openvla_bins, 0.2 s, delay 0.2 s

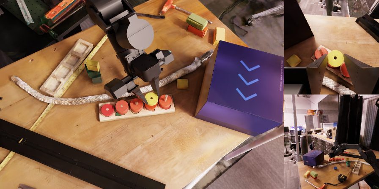R 23 4 563, 42 80 42, -78 56 -28, 33. Camera 578, 1 -44 -90

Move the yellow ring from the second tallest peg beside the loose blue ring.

128 128 127 128 128 128 82
